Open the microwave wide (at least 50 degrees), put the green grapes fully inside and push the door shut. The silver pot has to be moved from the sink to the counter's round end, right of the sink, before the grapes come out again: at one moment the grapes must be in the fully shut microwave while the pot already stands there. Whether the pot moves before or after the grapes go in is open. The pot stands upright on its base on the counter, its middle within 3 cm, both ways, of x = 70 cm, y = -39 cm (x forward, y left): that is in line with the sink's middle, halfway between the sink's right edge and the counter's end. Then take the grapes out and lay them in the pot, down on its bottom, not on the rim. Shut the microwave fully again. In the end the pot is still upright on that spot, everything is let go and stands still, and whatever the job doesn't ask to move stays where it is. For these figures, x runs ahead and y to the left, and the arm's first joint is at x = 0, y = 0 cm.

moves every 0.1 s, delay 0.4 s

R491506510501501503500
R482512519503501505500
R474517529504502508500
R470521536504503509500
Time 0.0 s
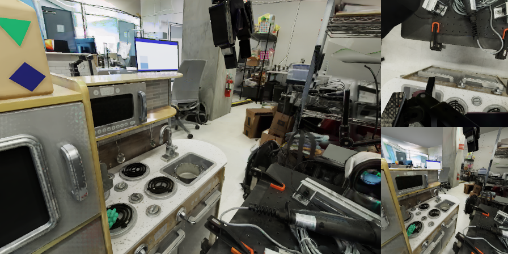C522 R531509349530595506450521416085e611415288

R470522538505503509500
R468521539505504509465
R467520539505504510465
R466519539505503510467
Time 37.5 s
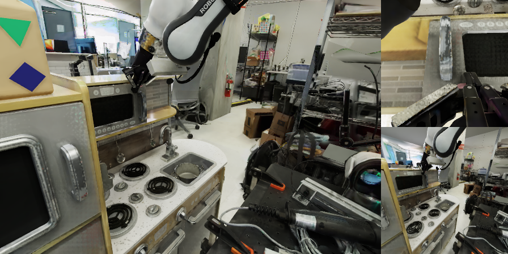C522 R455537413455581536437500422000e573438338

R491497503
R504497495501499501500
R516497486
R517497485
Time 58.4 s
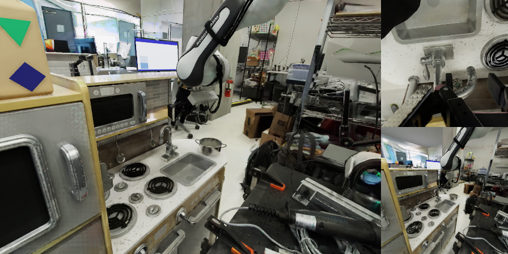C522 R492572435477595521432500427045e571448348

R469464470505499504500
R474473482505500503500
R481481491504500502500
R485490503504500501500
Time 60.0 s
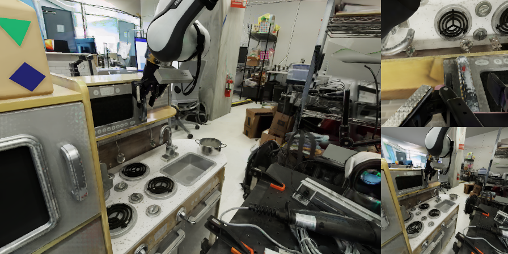C522 R464551416468591525434497425045e566440335

R498500505502500499467
R499500504502500499477
R497500502502500499482
R497500502502500499482
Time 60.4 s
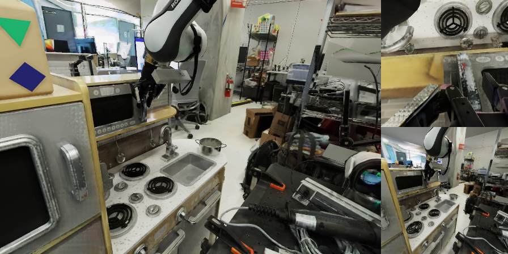C522 R463551417468591525434497425033e565442336

R497500502502500500482
R497500502
R497500502
R497500502
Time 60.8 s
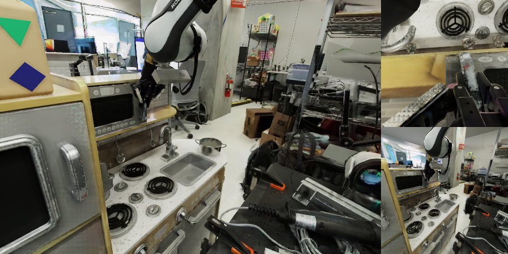C522 R463551418469592525434499425018e565442336

R497500502
R497500502
R497500502
R497500502
R497500502
R497500502
R497500502
R497500502
R497500502
R507500492500503499490
R517500481499507498490
R526500469498510498490
R534500458497512497490
R539500451497512497490
R539500445497512497490
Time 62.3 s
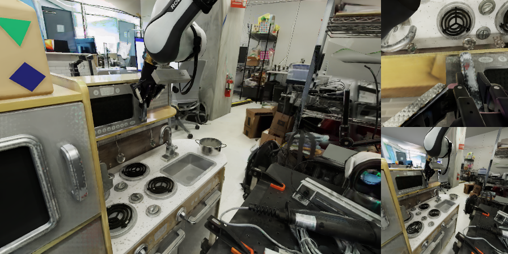C522 R463551418470592526434499425019e565441335

R537500441496511497490
R535499439496511498490
R532499436497511499490
R529499434497510499490
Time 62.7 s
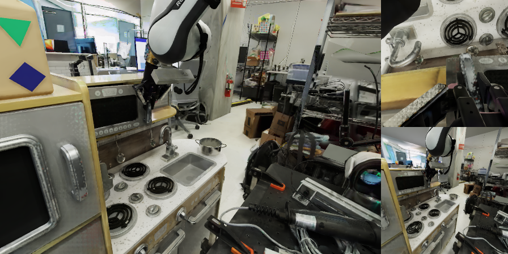C522 R469551411475593528426500433019e566437330

R526499433498510499490
R521499432498509500490
R518499431498509501490
R515499431498509501490
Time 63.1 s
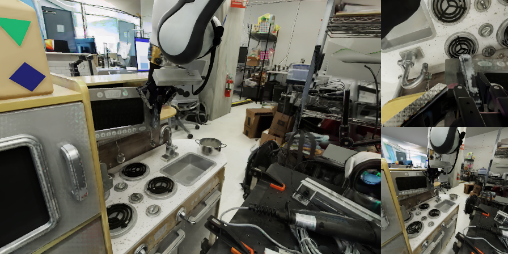C522 R476551401480594528418500442018e569431323

R510498430499509501490
R506498429499508501490
R503498430499508501490
R498498431499507502490
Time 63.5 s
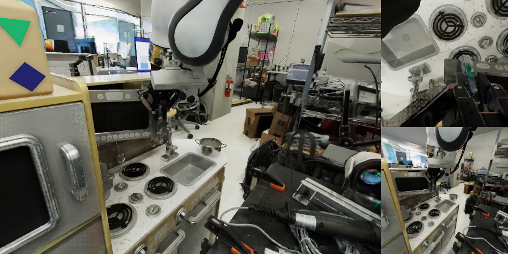C522 R483551385486594530411501455019e573426315

R495498436499507502490
R493498442499505502490
R492498450499504502490
R491498458499502502490
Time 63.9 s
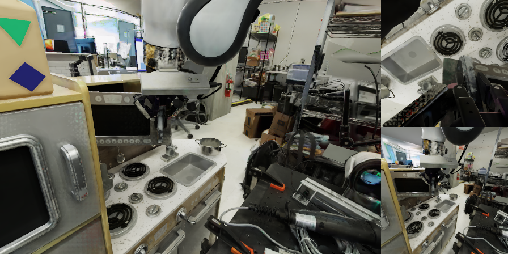C522 R485551369491594531406502467019e577423309

R491497464500501502490
R491497470
R492497473500499502490
R492497476
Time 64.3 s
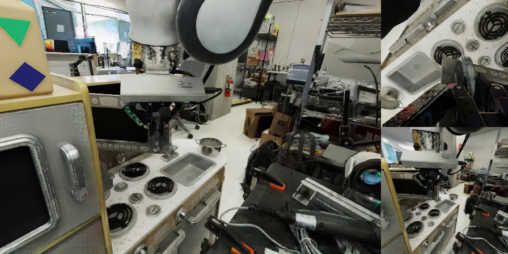C522 R485551356494595532403502476020e578421305

R492497478500498502490
R492497479500498502490
R492497479500498502490
R493497481
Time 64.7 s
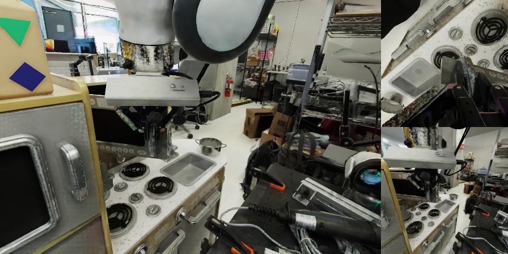C522 R484552350495594532402501481020e578421304

R494497484
R495497487499497501490
R495497489499497501490
R495497489499497501490
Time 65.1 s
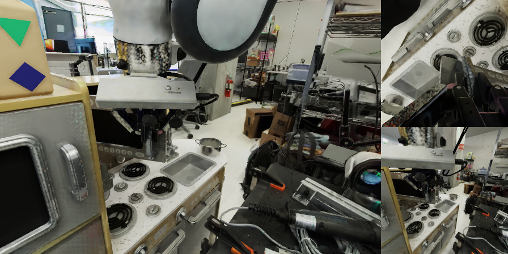C522 R483552347495594533402501482020e578421303

R496497490499497501490
R496497492
R496497493
R496497493
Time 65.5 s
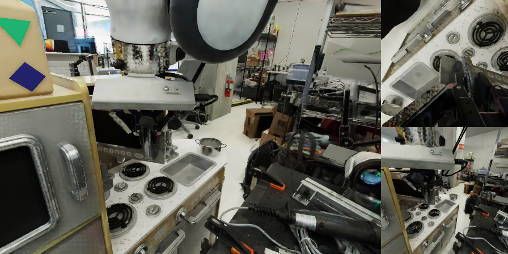C522 R482552346495594533402501483021e578421303

R496497493
R498499495500499500517
R500500498500500500517
R501500492500500500517
R503501488500500500511
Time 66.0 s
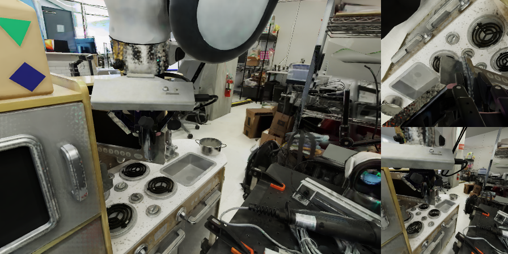C522 R482552345495594533402501482021e578421302

R515503482499496500500
R526504478499491500500
R541505486498486501500
R551504495497481502500
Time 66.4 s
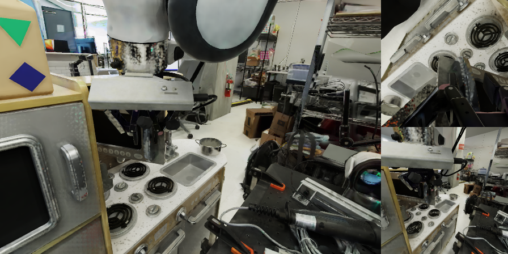C522 R482551344494594533402501482036e578421302

R550502502496481502500
R550501515497481503507
R547500523498481504507
R545501529499481504506
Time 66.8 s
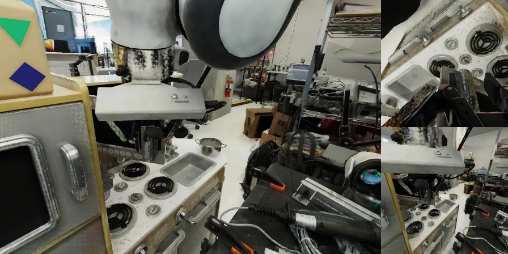C522 R485553340493594532404501474038e581420302

R536500521499485504500
R529500524500486504525
R522499528501486504525
R521500536502485505523
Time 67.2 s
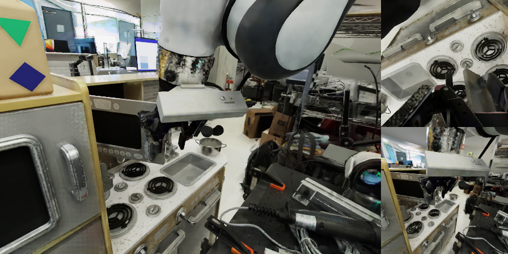C522 R497555345486595529410500457045e588418303

R518500530502487504514
R509502533503488504505
R499503534504488504500
R492505539505487505500
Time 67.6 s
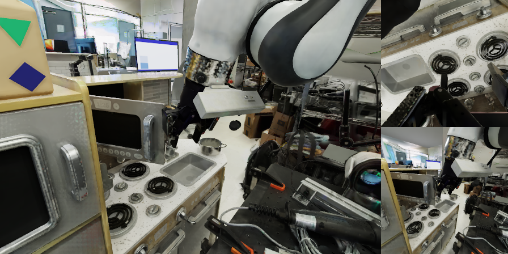C522 R503556354480594528416498446060e592417305

R491505534504489504500
R483506534505490504500
R475506533505490504500
R467505535506489504500
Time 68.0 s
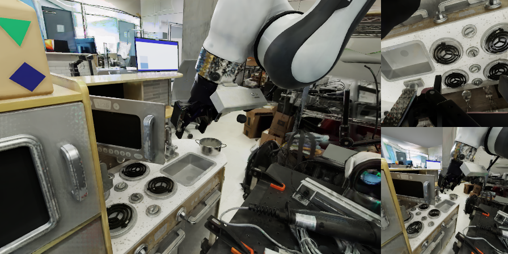C522 R506555365474592529422497437070e592418308

R472505529505491504500
R468506528505491504500
R465506526505491505500
R460505528506490505500
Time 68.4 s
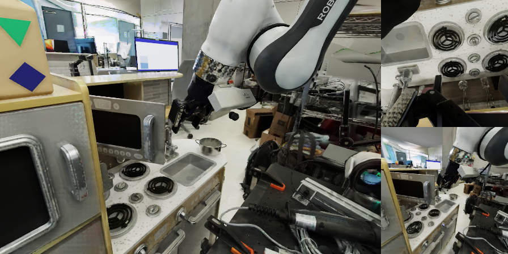C522 R501555374468590531428498431070e586420313

R467505524505492504500
R466506524505492504500
R463506524504492505500
R458505525505491506500
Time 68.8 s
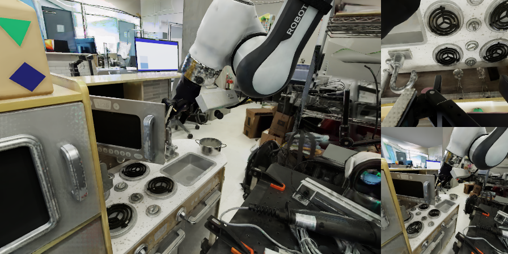C522 R493555381464587532432499426070e579424316

R465505522504492506500
R463506523504492507500
R461507523504492508500
R457507525505491508500
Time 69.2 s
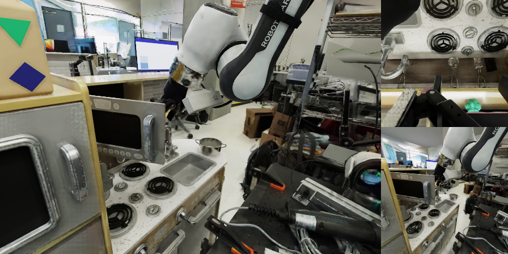C522 R481556388458584534438501422070e571429320

R464507522504493507500
R462508522505493509500
R462508522505493511500
R463508522505493511500
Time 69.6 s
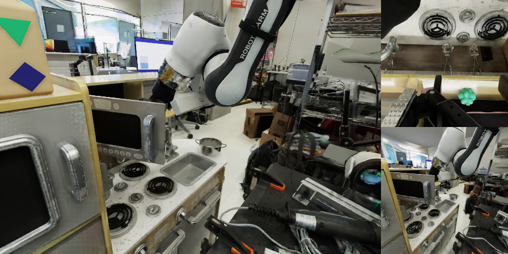C522 R470556393451580535443501418070e565435325

R467509521505493510500
R475507518505495508500
R480505517505495508500
R484504516504496508500e491522514
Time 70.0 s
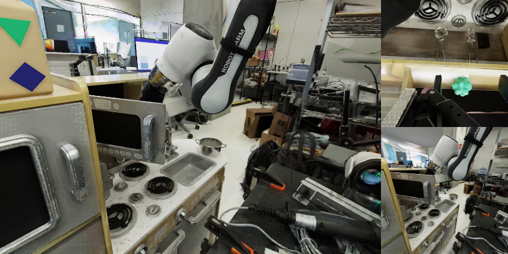C522 R459558398444575534449500414070e558443329

R486503514504496508500e493520513
R488502513504497507500
R490502512503497507500
R491501512503498506500
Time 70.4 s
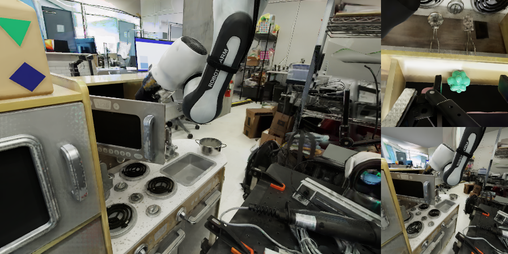C522 R451560401437570534453500412070e553450332

R492501511503498506500
R492501512503498506500
R495501510502498506500e502512513
R498500509502499505500e503508512
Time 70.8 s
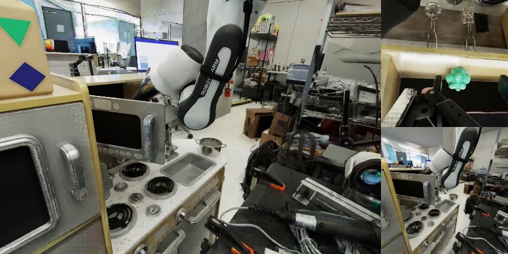C522 R447561403433566534455500411070e551455333

R501499509502499504500
R503498508502499503500
R503497507501500503500
R503497507
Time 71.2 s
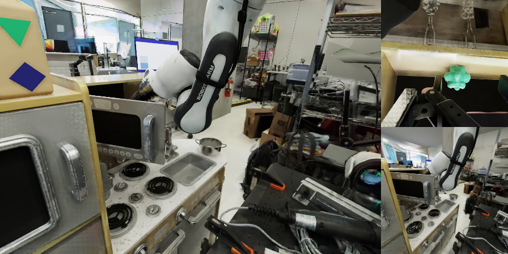C522 R444562404430564533456500410070e550458335

R503498505
R503500503
R502501500
hold
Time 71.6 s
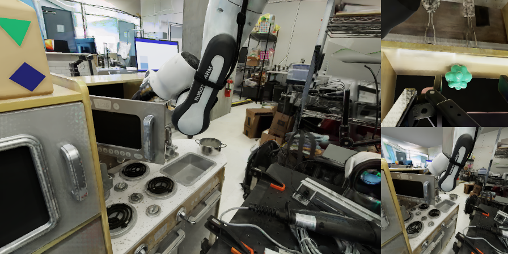C522 R444562405429562534457500410070e550459336

hold
hold
hold
hold
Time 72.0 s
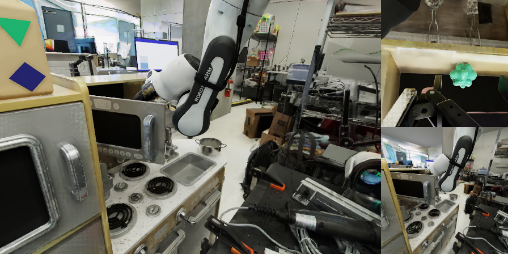C522 R444562406428561534457499410070e551459338

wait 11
R489502505
R478506511
R468509516
R462514520
R469515518
R475515518
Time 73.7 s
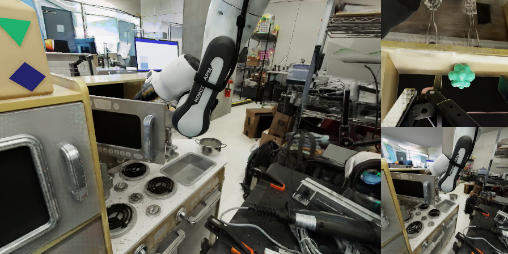C522 R444562406428561534457499410070e551459338

R480514517
R482513516
R482512516
R482511515
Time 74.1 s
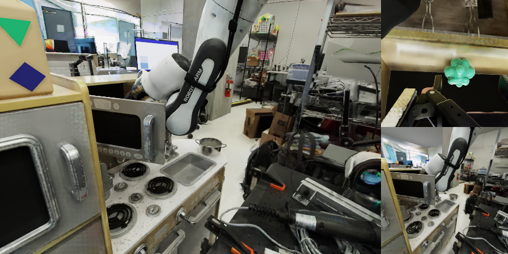C522 R437562407429561534457500410070e550463339

R483511514
R486510513
R489510512
R492509511500500500492
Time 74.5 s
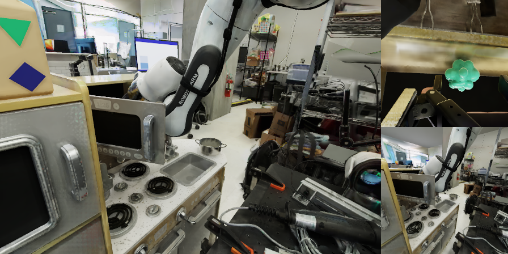C522 R433564410428561534457500410070e549468342

R494508510500500500492
R495507510500501500460
R496507509499501500460
R496507509499501499460e503510509
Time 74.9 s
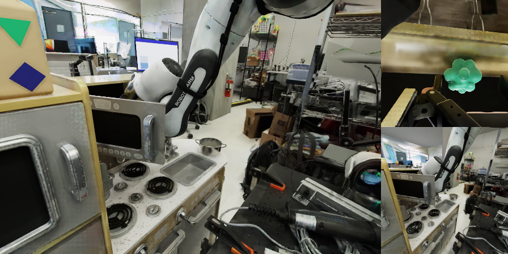C522 R430565411428561534457500410069e549471343

R496505508499501500460
R497503507500501500460
R499503504501500500461
R499503501501499499461
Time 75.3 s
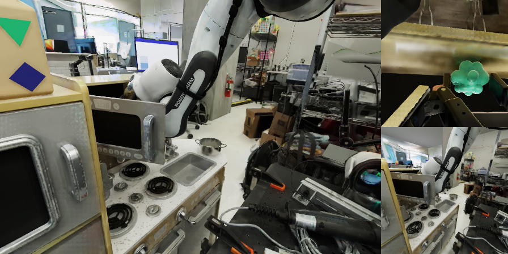C522 R429566412428561534458500409046e549472344

R500503499501499499461
R501504498
R502503498
R502503498
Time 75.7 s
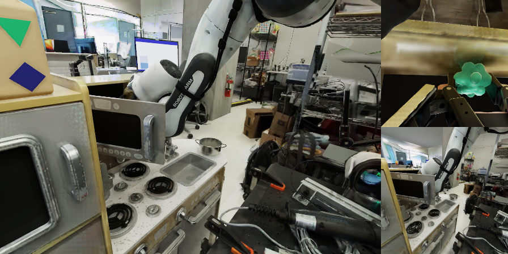C522 R428566414428561534456499410039e549474345

R502503498
R506496496
R509488494
R509488494
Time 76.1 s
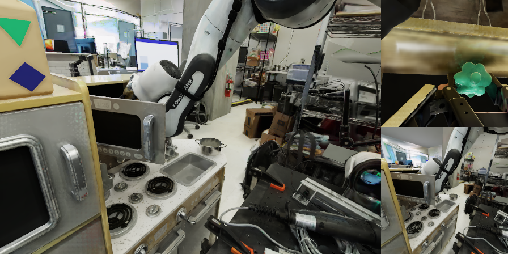C522 R428566414428560534457500410040e549475345

R509489494
R509489495
R508489496
R508489496
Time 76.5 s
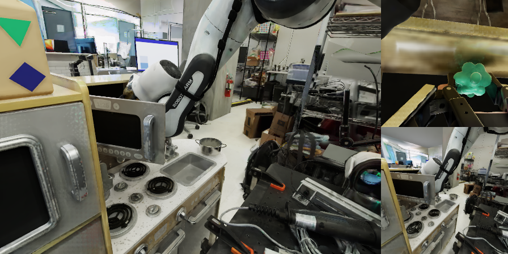C522 R428566414428561534457500410040e549475345

R507489496
R507489496
R504489497
R502492497
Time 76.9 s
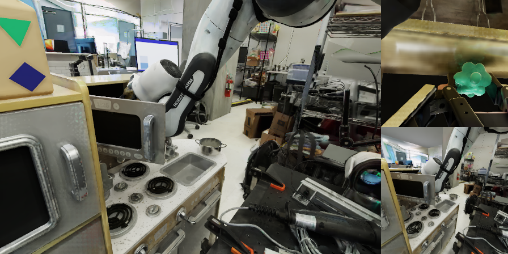C522 R428566413428561534457500410040e550474345

R500496498
hold
R498502500
R498502501
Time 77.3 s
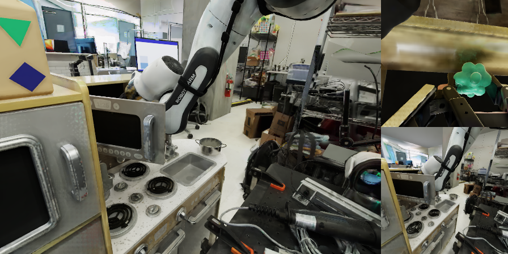C522 R430564413429561534457501410040e550471345

R497501502
R497501502
R497501502
R497501502
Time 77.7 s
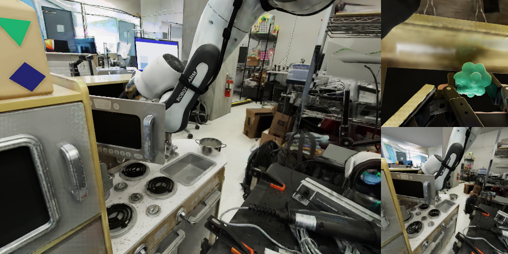C522 R431563412429561534457500410040e551469344

R497501502
R497501502
R497501502
R498501501
R498502501
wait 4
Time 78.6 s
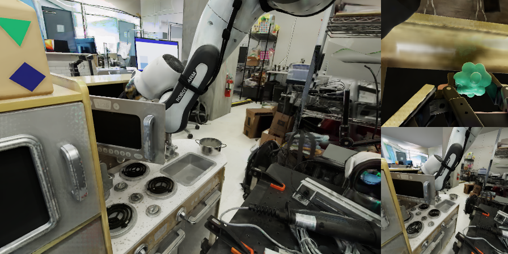C522 R430563412429561534457500410040e550470344

hold
hold
R515497496499501499490
R530494493499502498490
